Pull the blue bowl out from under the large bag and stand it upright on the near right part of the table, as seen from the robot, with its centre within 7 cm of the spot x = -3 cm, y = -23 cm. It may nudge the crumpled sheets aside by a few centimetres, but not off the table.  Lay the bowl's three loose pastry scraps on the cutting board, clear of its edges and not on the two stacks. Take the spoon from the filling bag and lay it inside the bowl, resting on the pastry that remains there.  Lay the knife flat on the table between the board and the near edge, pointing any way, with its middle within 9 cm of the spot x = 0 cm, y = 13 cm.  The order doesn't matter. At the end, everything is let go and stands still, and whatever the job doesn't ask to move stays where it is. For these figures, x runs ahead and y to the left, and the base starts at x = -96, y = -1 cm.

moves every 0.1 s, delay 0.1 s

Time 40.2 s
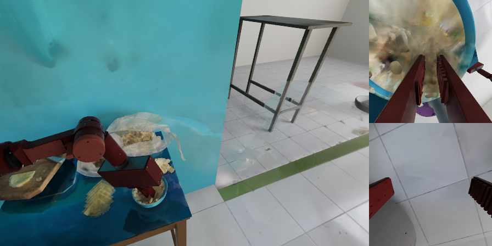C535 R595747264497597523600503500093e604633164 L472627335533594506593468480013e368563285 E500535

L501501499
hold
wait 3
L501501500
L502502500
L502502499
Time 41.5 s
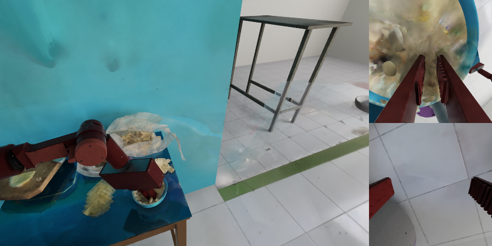C535 R595747264497597523600503500093e604633164 L473629334534594506593468479013e369564285 E500535

hold
hold
L500500500
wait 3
L500501500500500500495
L500502499500500500495
L500502500500500500495
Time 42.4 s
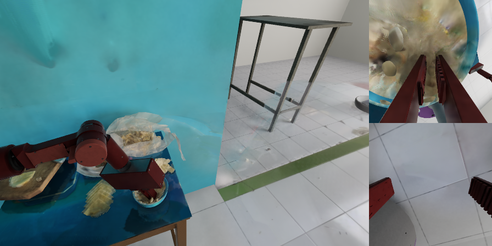C535 R595747264497597523600503500093e604633164 L473629334534594507592468480010e369564285 E500535

L500501500500500500495
L500498499500500500495
L500496500500500500506
L499493504
L499490507
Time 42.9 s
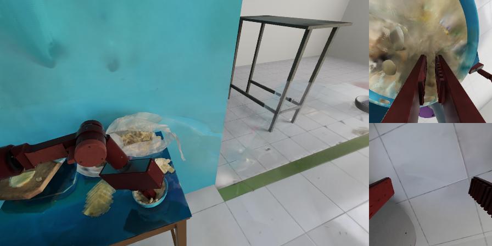C535 R595747264497597523600503500093e604633164 L473628335534594506593468480009e368563285 E500535

L498485506
L498480504
L489467501498493503500
L480454499496485505500
L487471500498491503500
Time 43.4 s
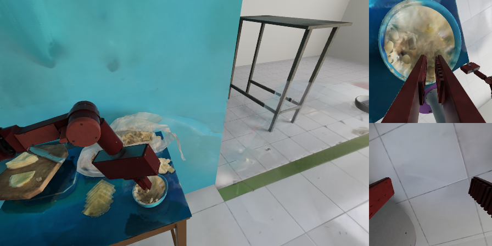C535 R595747264497597523600503500093e604633164 L468613336529595507596472492009e368557286 E500535

L497493501
hold
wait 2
L489501508500496501500e497501499
L457501529499487503500e488502495
L417502549497476506500e479503489
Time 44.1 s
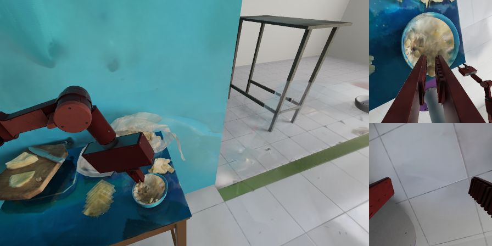C535 R595747264497597523600503500093e604633164 L459611342526596509597474501009e365553284 E500535

L381504555495466509500e472504485
L358505544493462509500e469504481
L351506524491461508500e468505479
L362506505490464507500e472504480
L390505492492472506500e479502483
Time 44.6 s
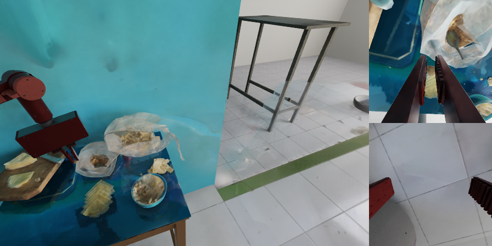C535 R595747264497597523600503500093e604633164 L387613361504600505576494565009e351555276 E500535

L434503491495483503500e487502489
L475501495498493501500e495501496
L497500499
hold
hold
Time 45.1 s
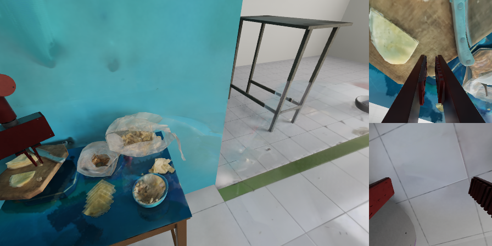C535 R595747264497597523600503500093e604633164 L370614359500600501565500576009e347556273 E500535

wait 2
L500506502
L499512503
L499511502
L499511501
L500513502
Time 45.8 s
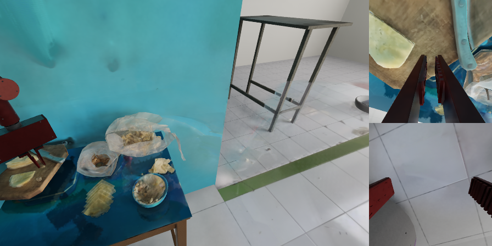C535 R595747264497597523600503500093e604633164 L370618360501600501565499576009e347557273 E500535

L500508501
L500505500
L500506500
L500504500500500500514
L500501500500500500509
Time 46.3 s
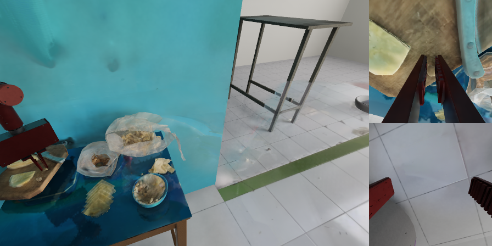C535 R595747264497597523600503500093e604633164 L370622360501600501565499576018e347559273 E500535

hold
hold
hold
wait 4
L500492500
L501484500
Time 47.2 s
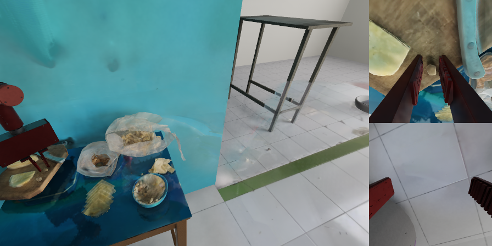C535 R595747264497597523600503500093e604633164 L370621360500600500565499576018e348558273 E500535

L499472507500492500512
L498463514500484500512
L499477510500490500500
L501494503
hold
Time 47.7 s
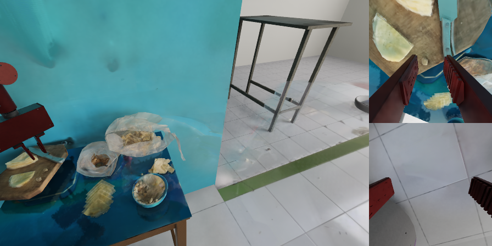C535 R595747264497597523600503500093e604633164 L369609364500600501553499585030e352553277 E500535

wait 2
L500500505500499500500e505500504
L498501515501496500500e515502510
L497503523501493500500e525504516
L497507523500492500500e531505519
L501510517499494500500e529505516
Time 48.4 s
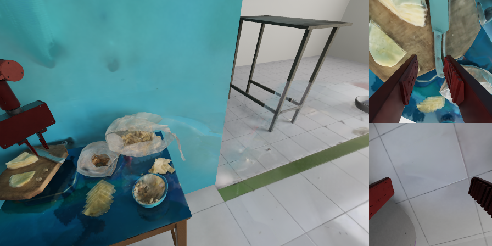C535 R595747264497597523600503500093e604633164 L367610371500600502545499589030e358554281 E500535

L501509509499496500500e520503511
L501504503e508502504
L501502501
hold
hold
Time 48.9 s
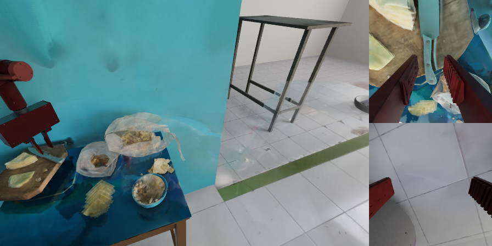C535 R595747264497597523600503500093e604633164 L368612374500600501542499591030e364555285 E500535

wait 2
L499506499
L498512498
L497514497499501500500
L498508498
L499508500
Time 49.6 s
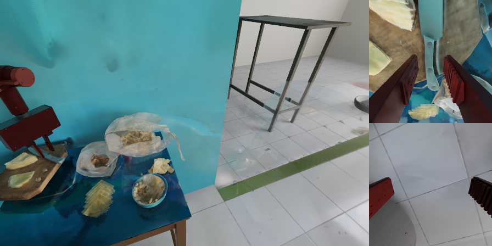C535 R595747264497597523600503500093e604633164 L367617373500600500543500590030e364558284 E500535

L499512500
L500512499
L500510500
L500508500
L500504500500500500491
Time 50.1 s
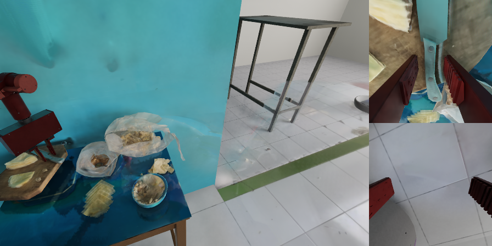C535 R595747264497597523600503500093e604633164 L367622373501600500543500590030e364560283 E500535

L500501500500500500491
L501500500500500500484
L500500500500500500485
L500500500500500500491
L500500500500500500492
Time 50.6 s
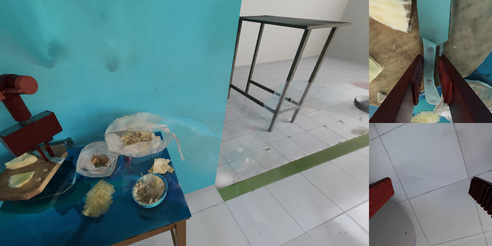C535 R595747264497597523600503500093e604633164 L366622373500600500543500590017e364560283 E500535

L500500500500500500492
hold
hold
L500493500
L500486500
L500466501
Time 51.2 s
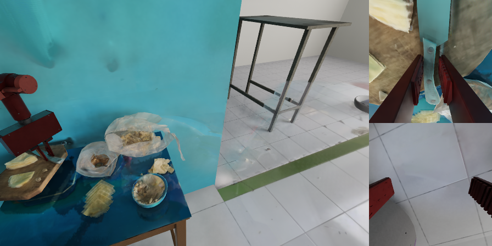C535 R595747264497597523600503500093e604633164 L366620373500600500543500590017e364558284 E500535

L500448501
L501466501
L501491501
hold
hold
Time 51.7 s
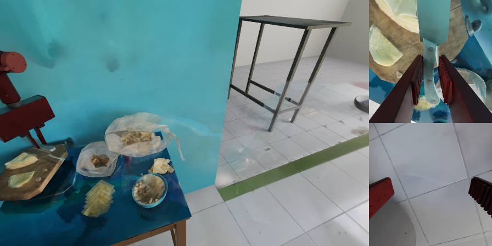C535 R595747264497597523600503500093e604633164 L366606373500600500543500590017e364552285 E500535

L501501499e497502498
L502501498501500500490e493503496
L504501497e489504494
L506501494502500500490e485505492
L509501491503500501490e480507488
L511503487e479506487
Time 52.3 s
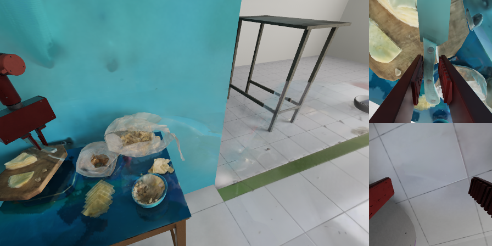C535 R595747264497597523600503500093e604633164 L369606370499600504543497590017e358554281 E500535

L511505482502500500490e477507484
L515506477e474508481
L515508471501501500490e474507479
L517509465e473507476
L517511459e473507475
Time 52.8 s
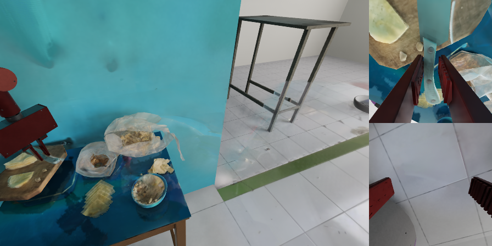C535 R595747264497597523600503500093e604633164 L378609357500600506543495590017e345557271 E500535

L517512454e474506473
L517513449e475505472
L517513446499501500490e477505472
L516513445498501500490e480504474
L514512447497501500490e482502475
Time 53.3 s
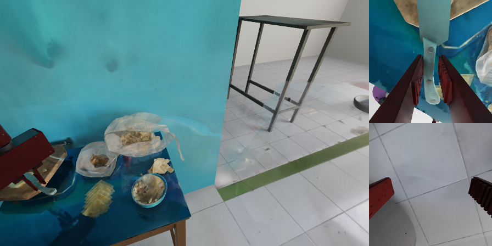C535 R595747264497597523600503500093e604633164 L387616330500600505543496590017e333560257 E500535

L512511449497501500490e484501477
L510509454e486501479
L507508462498501500490e489501483
L505506471e493501488
L503503483e496500493
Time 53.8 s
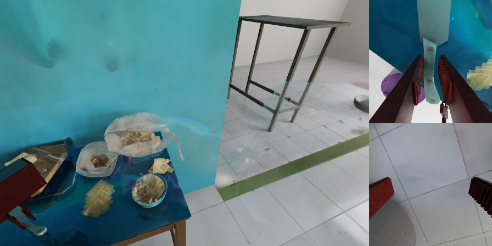C535 R595747264497597523600503500093e604633164 L392620308500600501545499589017e327561248 E500535

L500501494e498500497
hold
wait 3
L500507499
L500513499
L500514499
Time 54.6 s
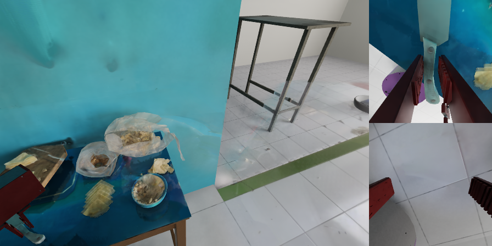C535 R595747264497597523600503500093e604633164 L393623306500600501545499589017e326561246 E500535

L500514499
L500515499
L500509500
L500509500e502510499
L500512500e502512498
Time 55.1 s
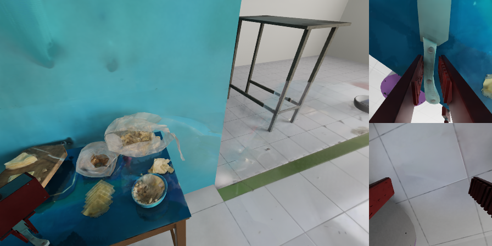C535 R595747264497597523600503500093e604633164 L393629306500600501545499589017e326564245 E500535

L500515498
L499515499
L500511499
L500508499
L500504500499500500514
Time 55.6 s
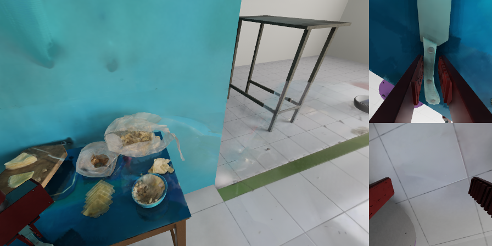C535 R595747264497597523600503500093e604633164 L393635305500600501545499589017e326567245 E500535

L500501500499500500510
hold
hold
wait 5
L500486500
L500471500
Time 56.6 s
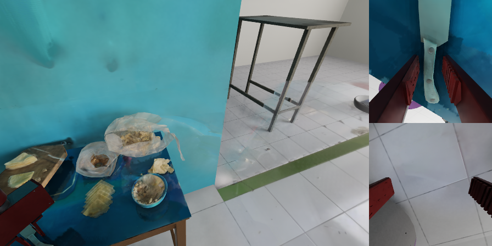C535 R595747264497597523600503500093e604633164 L392634305500600500545500589027e327566247 E500535

L510458503503507504491e508496516
L519451504506514508491e516495529
L530455506506516508494
L537460508506516509500
L524477506504509505500
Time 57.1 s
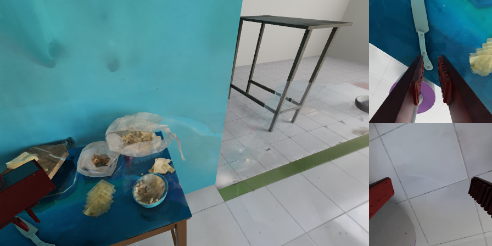C535 R595747264497597523600503500093e604633164 L404611308488599509563500577016e333563258 E500535

L507494502
hold
hold
hold
L504502503500501501500e503500504
L515506514501506502500e514500515
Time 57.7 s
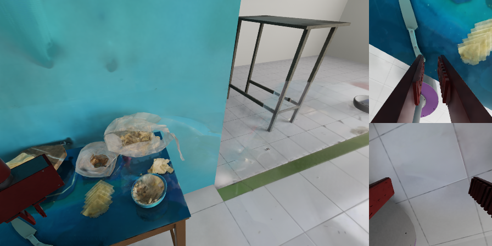C535 R595747264497597524600503500093e604633164 L406609308487599511565501576015e341561266 E500535

L530510526503512505500e528501527
L545513535504516508500e543500538
L558515539506520509500e556499543
L566515540508522511500e564498541
L572514538509524514500e572496538
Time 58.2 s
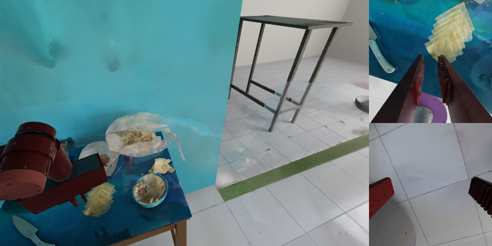C535 R595747264497597523600503500093e604633164 L431617327478594526585506552015e362560281 E500535

L576511533510524514500e576495532
L572506526510523513500e570495522
L563502520510520512500e562496515
L550500513508515509500e548497508
L531500506505509506500e530498504
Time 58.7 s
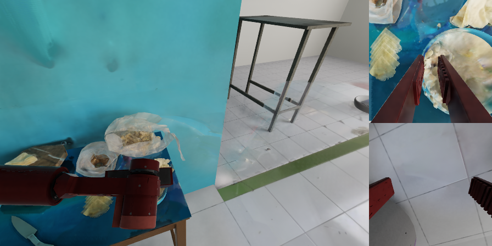C535 R595747264497597523600503500093e604633164 L466620340473581551596521517015e393558293 E500535

L512500501502503502500e512499501
L502500500
hold
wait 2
L499503502
L498506504
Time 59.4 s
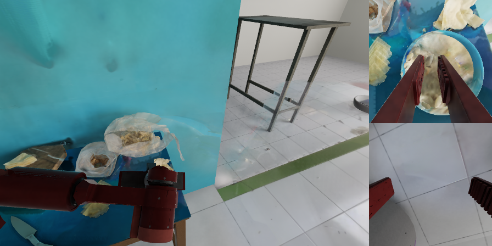C535 R595747264497597523600503500093e604633164 L469620341473580554596523516015e399558294 E500535

L497506504500501500500
L497506503
L498505502
L498505502
L498504502
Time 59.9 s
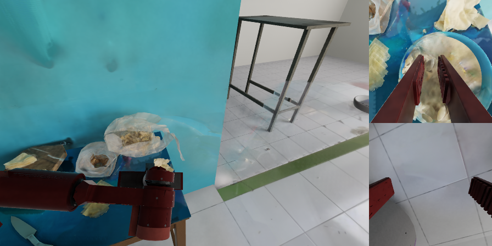C535 R595747264497597523600503500093e604633164 L468623342473580554596523515015e398559293 E500535

L499504502
L499503502500501500500
L498503502
L498503502
L499503501
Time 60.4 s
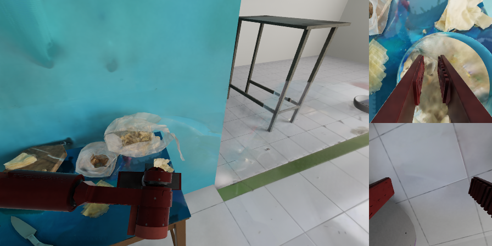C535 R595747264497597523600503500093e604633164 L467624344473580554596523514015e397559293 E500535

L499502501
L499502501
L499502501
L499503501
L500503501
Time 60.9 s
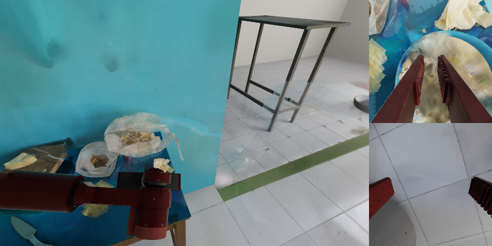C535 R595747264497597523600503500093e604633164 L466625344474580554596523514015e396560293 E500535

L499502501
L499502501
L499502501499501500500
L499502501
L499502501
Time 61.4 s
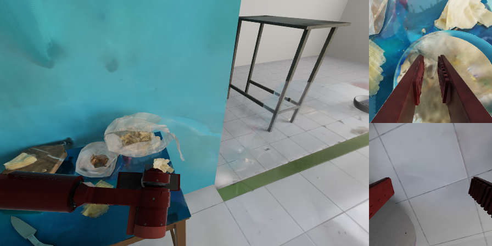C535 R595747264497597523600503500093e604633164 L466626345474580554597523513015e396560293 E500535

hold
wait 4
L502504499
L503506499500498500500
L502506500
L500505502
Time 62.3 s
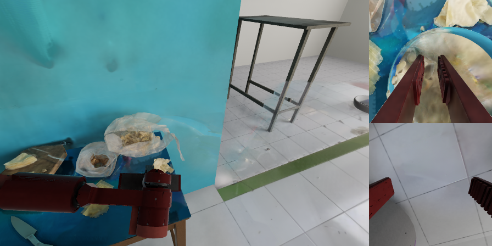C535 R595747264497597523600503500093e604633164 L466628345473580554596523514015e397561293 E500535

L499503501500500500495
L500501500500500500495
L500501500500500500495
L501501499500500500495
L501501499500500500495
